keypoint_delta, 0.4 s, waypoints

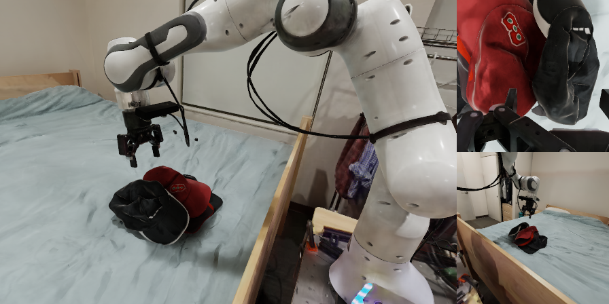R -221 363 655, 17 98 -11, -47 -2 -88, 88. Camera 573, 4 42 91, 100 -10 0

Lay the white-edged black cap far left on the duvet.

R514585491502499504498499496
